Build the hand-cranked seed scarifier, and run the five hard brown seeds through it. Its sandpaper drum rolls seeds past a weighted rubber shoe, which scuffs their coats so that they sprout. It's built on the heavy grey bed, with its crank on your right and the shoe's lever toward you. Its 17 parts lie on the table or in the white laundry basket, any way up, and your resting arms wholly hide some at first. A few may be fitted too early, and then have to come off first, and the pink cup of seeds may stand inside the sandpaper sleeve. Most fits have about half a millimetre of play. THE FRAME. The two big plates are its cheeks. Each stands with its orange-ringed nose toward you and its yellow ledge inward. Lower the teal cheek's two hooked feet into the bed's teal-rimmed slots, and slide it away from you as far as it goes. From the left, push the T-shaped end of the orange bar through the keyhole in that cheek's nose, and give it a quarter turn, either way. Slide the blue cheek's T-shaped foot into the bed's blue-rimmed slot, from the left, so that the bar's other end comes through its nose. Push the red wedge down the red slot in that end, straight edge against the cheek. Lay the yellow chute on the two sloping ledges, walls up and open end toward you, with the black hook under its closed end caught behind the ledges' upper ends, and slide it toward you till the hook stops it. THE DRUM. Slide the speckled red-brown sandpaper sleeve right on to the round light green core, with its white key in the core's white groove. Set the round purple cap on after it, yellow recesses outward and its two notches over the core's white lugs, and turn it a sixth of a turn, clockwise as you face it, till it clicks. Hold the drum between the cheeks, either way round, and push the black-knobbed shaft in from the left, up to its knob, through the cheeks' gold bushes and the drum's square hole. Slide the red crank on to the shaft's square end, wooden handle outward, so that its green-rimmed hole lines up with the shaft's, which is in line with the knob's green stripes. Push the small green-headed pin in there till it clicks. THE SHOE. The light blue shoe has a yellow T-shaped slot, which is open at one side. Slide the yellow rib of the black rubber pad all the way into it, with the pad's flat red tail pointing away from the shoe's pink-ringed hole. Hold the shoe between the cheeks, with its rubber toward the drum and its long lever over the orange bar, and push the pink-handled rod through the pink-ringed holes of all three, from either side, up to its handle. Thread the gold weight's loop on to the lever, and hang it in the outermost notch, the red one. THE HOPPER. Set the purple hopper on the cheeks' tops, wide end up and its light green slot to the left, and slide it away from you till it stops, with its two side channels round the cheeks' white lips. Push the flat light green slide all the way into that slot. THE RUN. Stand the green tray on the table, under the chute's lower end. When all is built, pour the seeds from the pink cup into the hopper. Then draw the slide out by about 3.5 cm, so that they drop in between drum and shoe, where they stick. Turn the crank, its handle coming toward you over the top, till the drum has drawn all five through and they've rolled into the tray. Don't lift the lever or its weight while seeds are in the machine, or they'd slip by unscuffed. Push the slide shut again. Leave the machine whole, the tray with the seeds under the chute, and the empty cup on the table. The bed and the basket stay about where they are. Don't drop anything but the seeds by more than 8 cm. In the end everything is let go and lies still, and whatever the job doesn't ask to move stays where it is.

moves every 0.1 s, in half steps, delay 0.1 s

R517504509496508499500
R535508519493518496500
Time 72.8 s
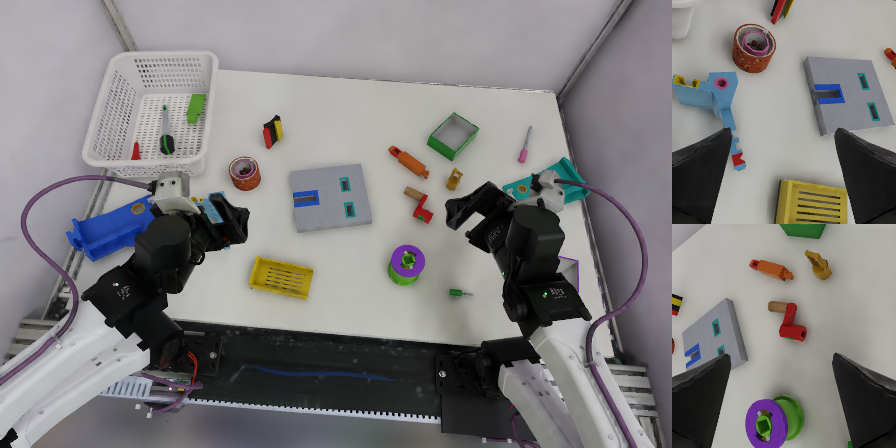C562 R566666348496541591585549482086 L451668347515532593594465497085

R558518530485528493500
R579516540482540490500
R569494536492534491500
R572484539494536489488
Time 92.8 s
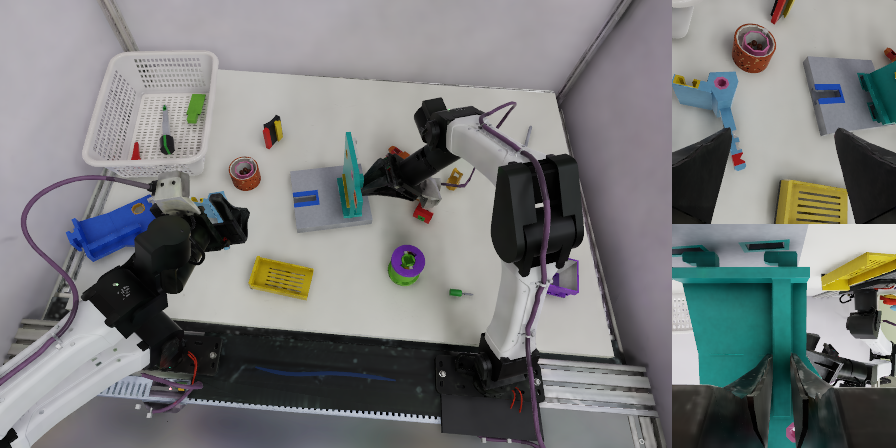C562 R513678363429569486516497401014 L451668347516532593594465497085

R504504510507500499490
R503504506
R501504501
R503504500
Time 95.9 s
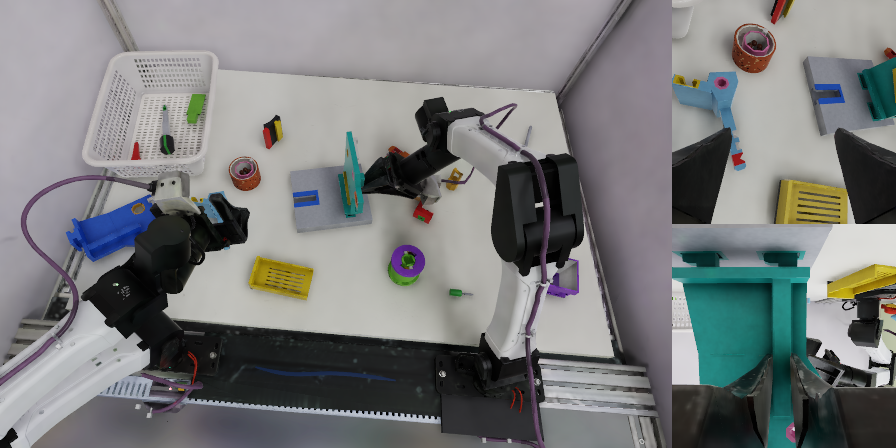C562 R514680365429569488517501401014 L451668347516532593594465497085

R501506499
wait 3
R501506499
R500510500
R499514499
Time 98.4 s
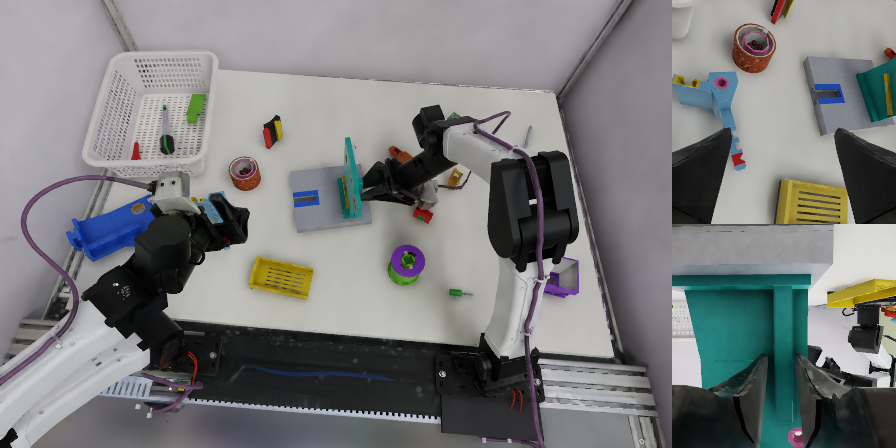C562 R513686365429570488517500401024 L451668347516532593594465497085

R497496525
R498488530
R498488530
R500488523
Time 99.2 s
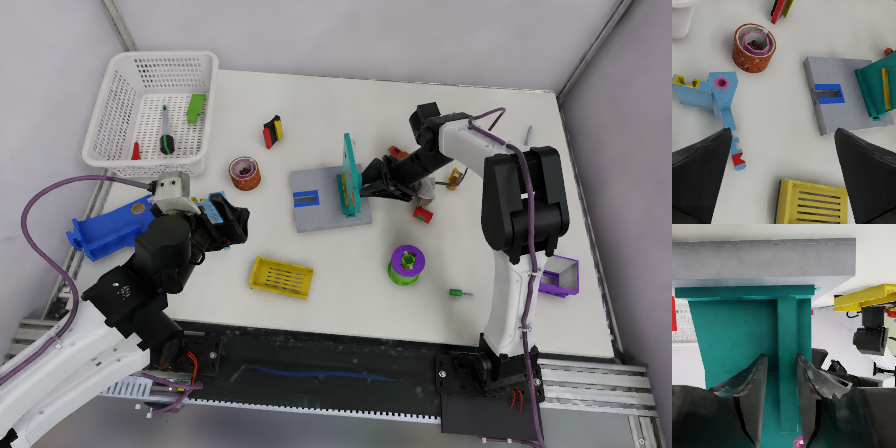C562 R513687368429570488517499401024 L451668347516532593594465497085

R501488510
R500488508
R500490506
R500492506
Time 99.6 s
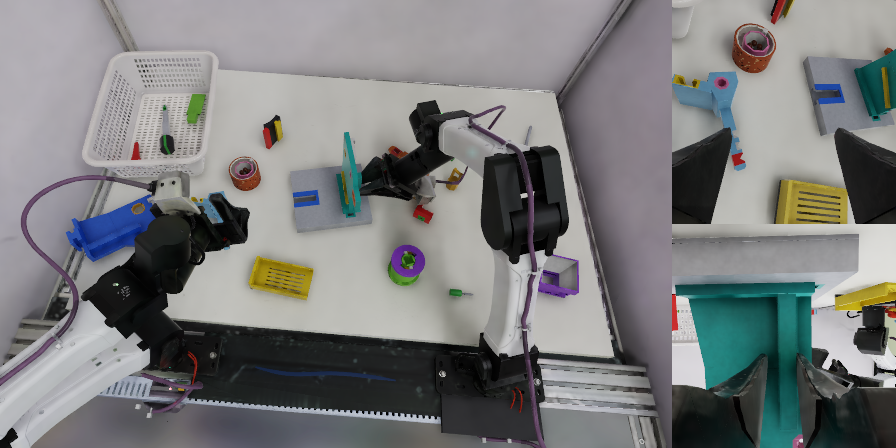C562 R513686369430570487517499401024 L451668347516532593594465497085

R499494504
R499496504
R499496504
R500496503
R500496503
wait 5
R500496494503500503513
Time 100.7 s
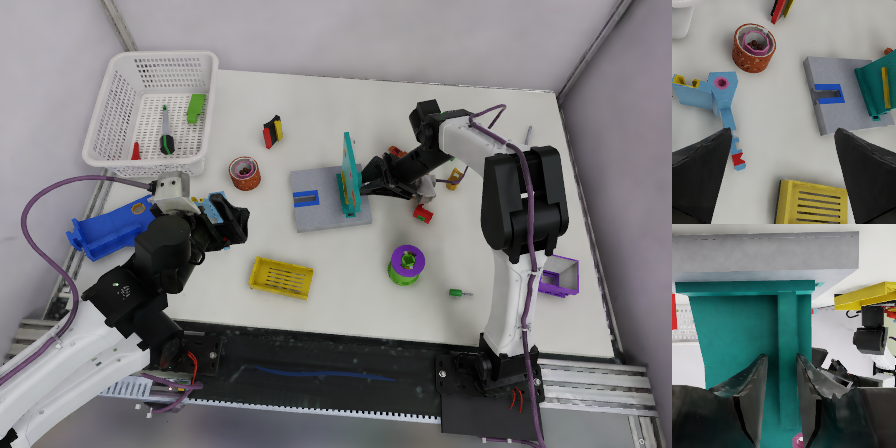C562 R513686369430570487517499401024 L451668347516532593594465497085

R502496487503500503513
R502496487500500503517
R504498482499500501508
R504494482496500501505
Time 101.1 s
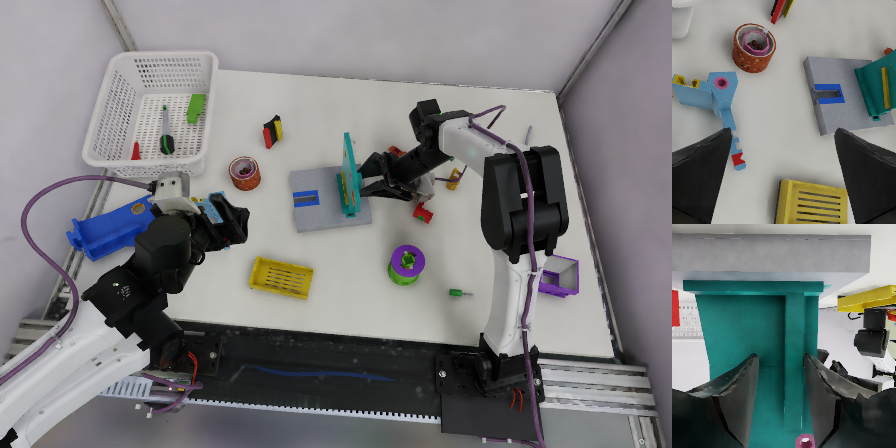C562 R512686370429570489517502402043 L451668347516532593594465497085

R504494482
R504494482
R504494482
R514484486
R524474490
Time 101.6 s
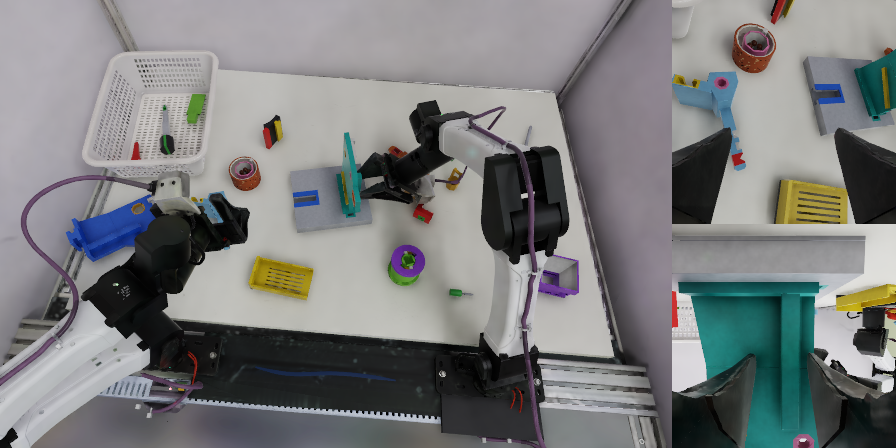C562 R513686369429569488517501401043 L451668347516532593594465497085

R534456497
R538442499
R531438500
R524436499
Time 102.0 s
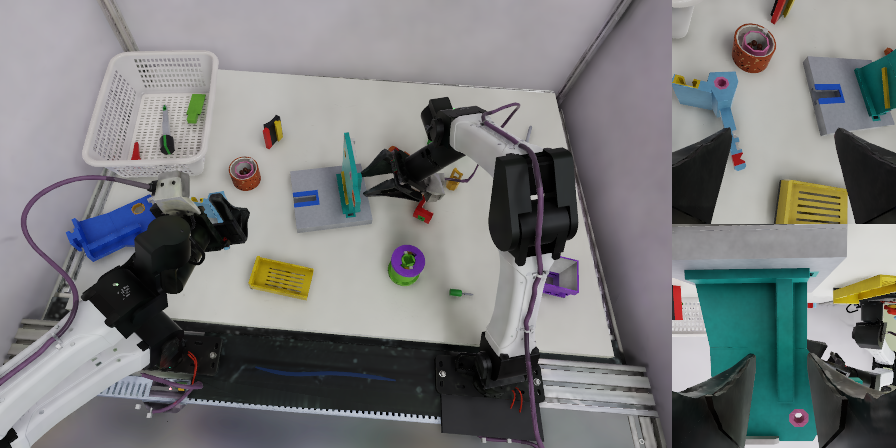C562 R518680370429569489516501401043 L451668347516532593594465497085

R513456493
R506474492
R501486493
R500490494
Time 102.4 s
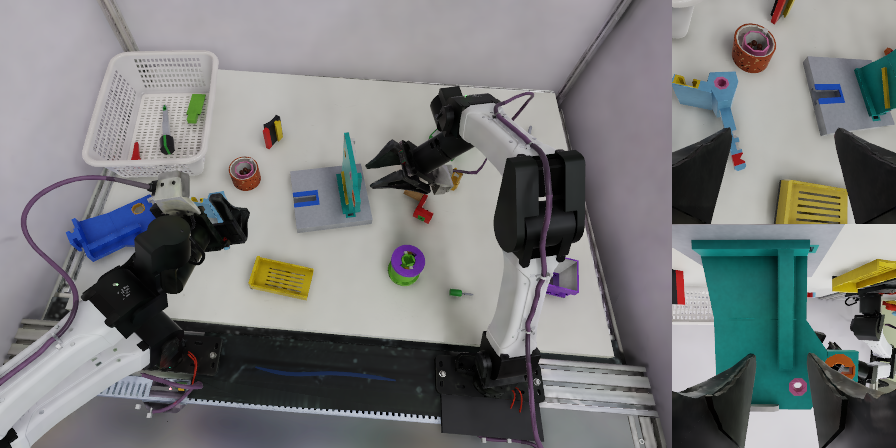C562 R520676369429569489517501401043 L451668347516532593594465497085

R499490499
R500490500
R499490501
R500494500
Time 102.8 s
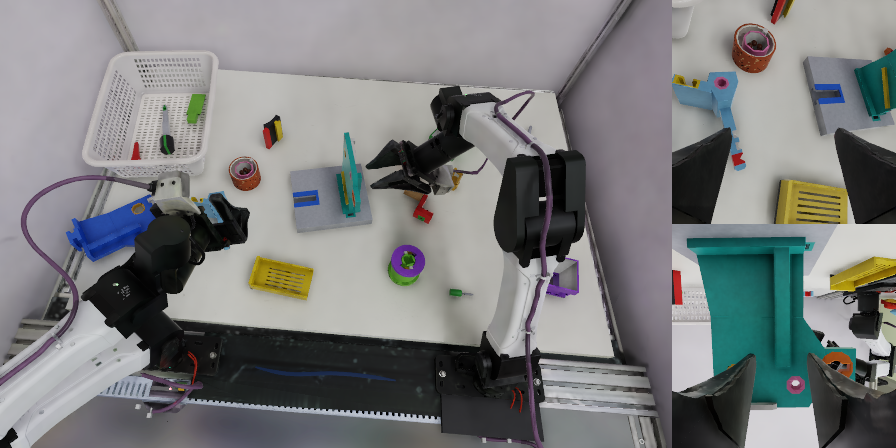C562 R520675369429569488517501401043 L451668347516532593594465497085

hold
hold
hold
hold
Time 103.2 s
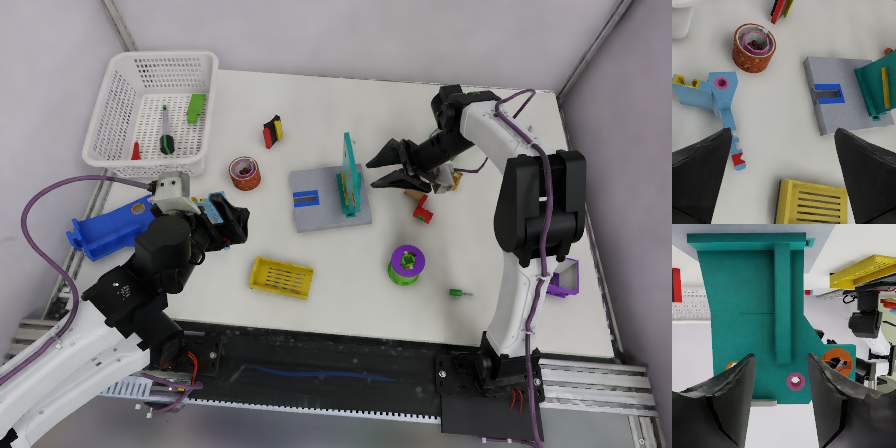C562 R520674369429569488517501401043 L451668347516532593594465497085

hold
R501504504509494497500 L503486494504508501500
R503506506516488496500 L507470490507516504500
R507508510526478495500 L513448479515528507500
R508514511533470490500 L516432473520536511500
R511524511537464486500 L519416468524544516500
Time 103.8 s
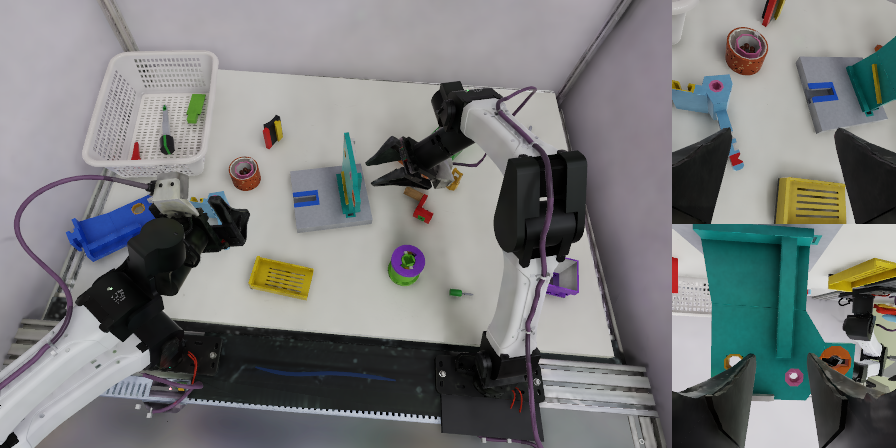C562 R520672370429569490524512404043 L452664344523527593593466486085

R514540511537462483500 L520410466525546517500
R517552509534460481500 L523414461525550520500
R517558509533460479500 L526418458527552521500
R518558510534458478505 L526420455527554521500
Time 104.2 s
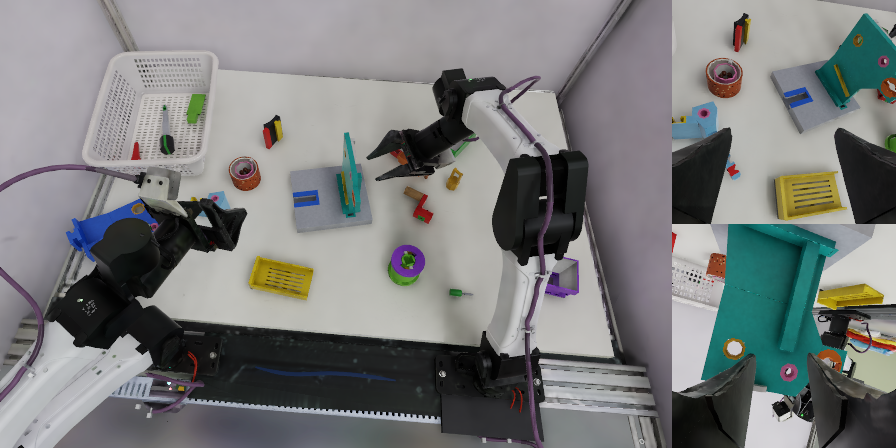C562 R522672372433574494540529413043 L454651340540518590590475465085

R521554513536456479505 L529420452527554521500
R524554516536456479505 L529422452527554519500
R524554516534456478500 L533424451527554519500
R525556514533456476500 L530436456524550516500
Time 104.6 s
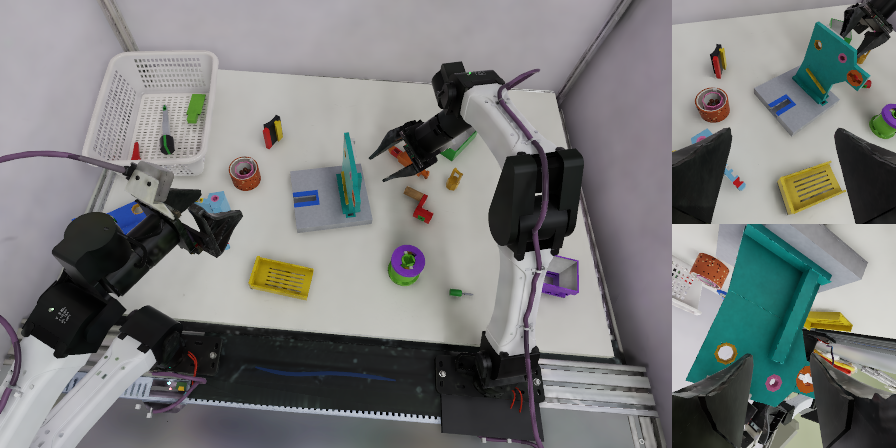C562 R525674375438579496557542430049 L456639335556510582583487445085

R527556516533454476500 L531446458520546514500
R527556519533454476500 L527460465515538513500
R527554519533452476500 L523466466513532510500
R528554520531452475505 L517476475510524507500
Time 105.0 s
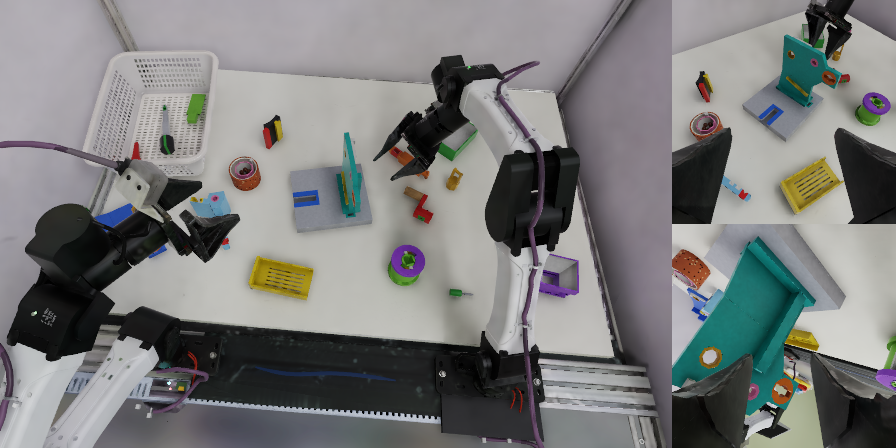C562 R528677377444583499572548451049 L459633331569508572573496431085

R530552521531452475505 L510484485506516506500
R529552524530450473505 L506490489504510504500
R531552523530450473500 L506492492503508503500
R531552526529450472500 L503490492503504503500
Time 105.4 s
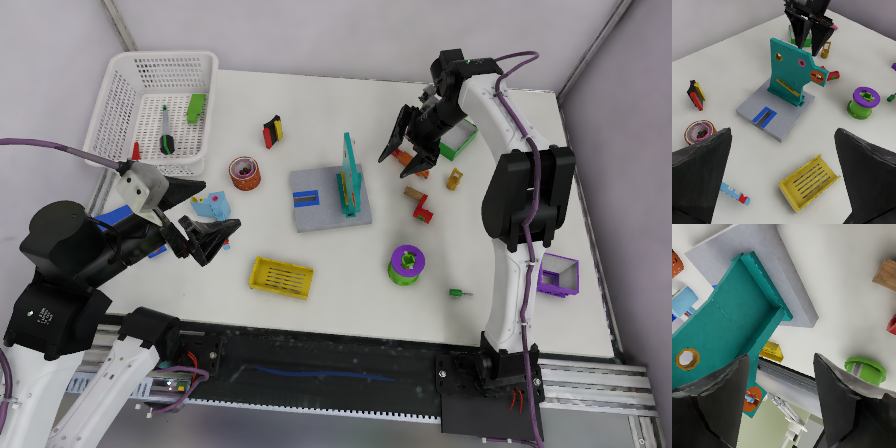C562 R532678381451587502584548475055 L460632329572507569569498428085

R532552524527450473500 L501490493
R532550527527450473500 L501490496
R534548529526450472500 L501496499
R535548530526450472500
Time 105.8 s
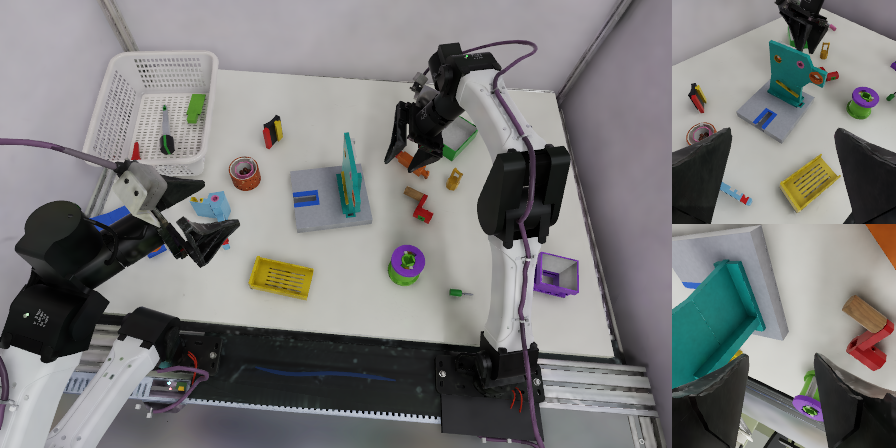C562 R537680384457590505590543502055 L460631329572507569569500427085

R535544533524448471500
R535544533524448471500
R535542533523448469500
R535542533523448469500
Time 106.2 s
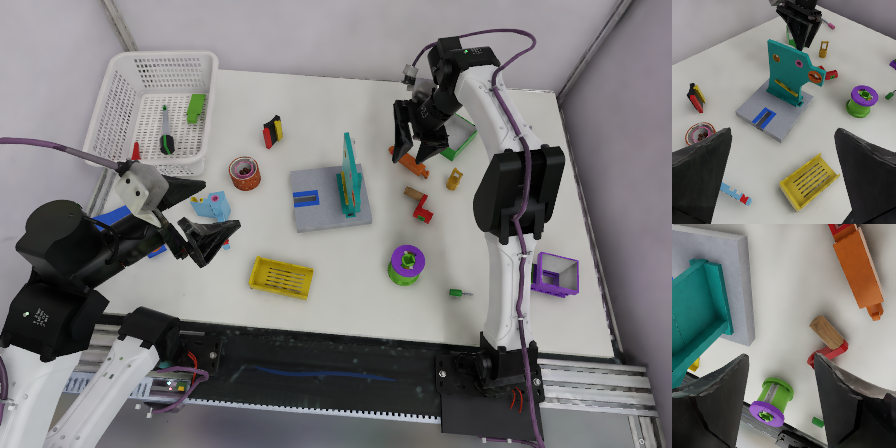C562 R541681389464593509590533528055 L460631328573507568568500427085

R535540536522448468500
R535538539522448468500
R535538539520448466500
R534538537517450466500
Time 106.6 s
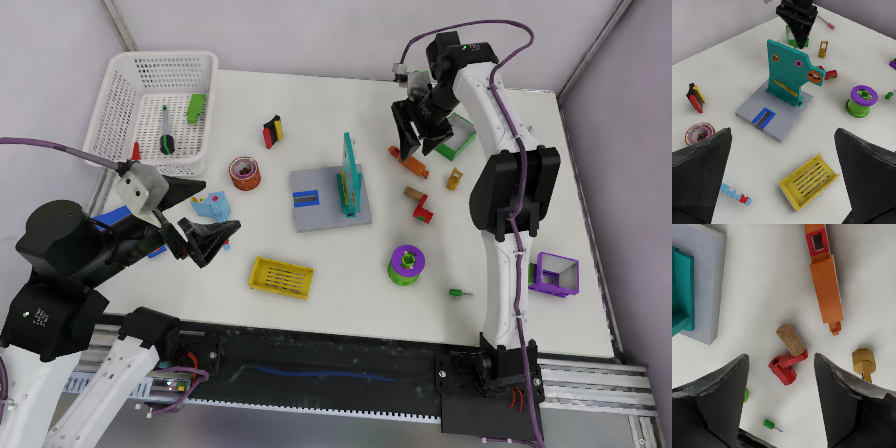C562 R545682393471595513584519551055 L460631328573507568568500427085

R532538536516452468500
R525548534512460472500
R520556528507468476500
R511560526506478480500
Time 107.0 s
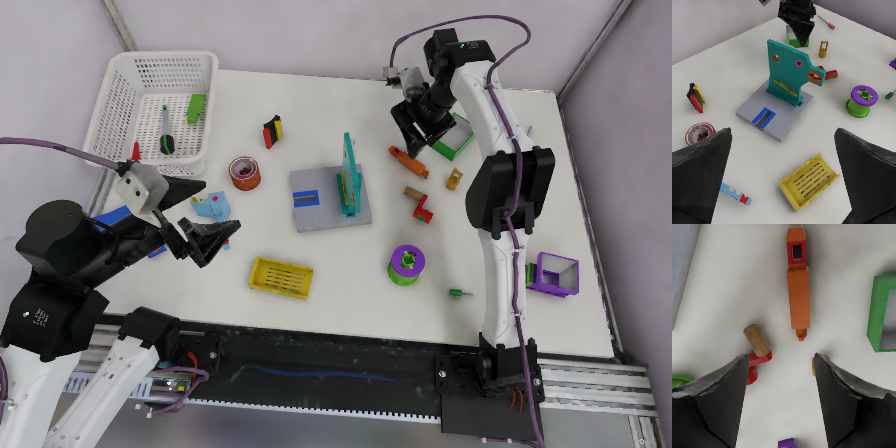C562 R549683397477596514573507568055 L460631328573508568568500427085

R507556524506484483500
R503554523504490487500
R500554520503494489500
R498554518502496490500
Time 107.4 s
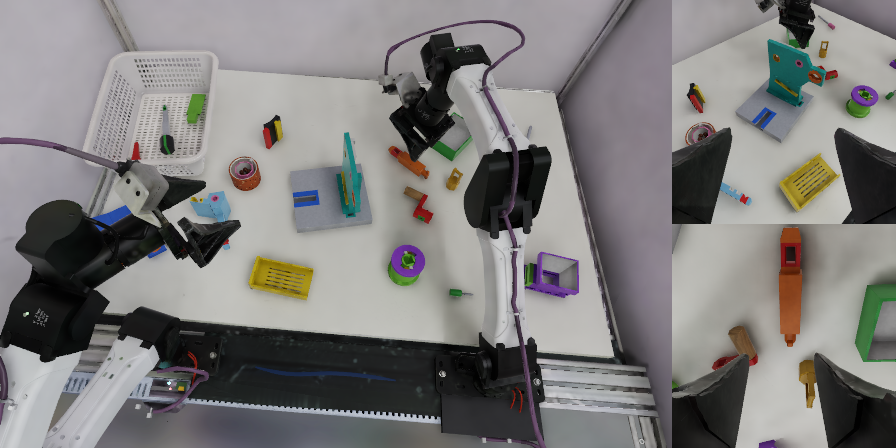C562 R549685399479597515569503572055 L460631329573508568568500427085

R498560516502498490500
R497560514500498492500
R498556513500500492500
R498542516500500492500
